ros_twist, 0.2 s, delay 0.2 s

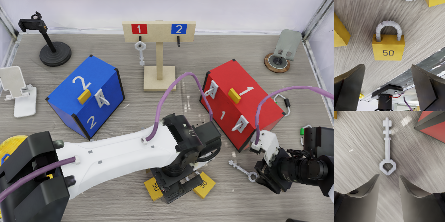R 176 -277 44, 32 46 -83, 81 -59 -1, 29. L 154 8 62, -2 5 -100, -87 -49 -1, 78. Camera 5 0 720, 48 -2 -88, -1 -100 2

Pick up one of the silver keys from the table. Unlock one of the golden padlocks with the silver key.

right_twist: {linear: {x: -0.002, y: -0.002, z: 0.000}, angular: {x: 0.00, y: 0.01, z: -0.02}}
right_gripper: {position: 0.030}
left_twist: {linear: {x: 0.000, y: 0.000, z: 0.000}, angular: {x: 0.00, y: 0.00, z: 0.00}}
left_gripper: {position: 0.078}
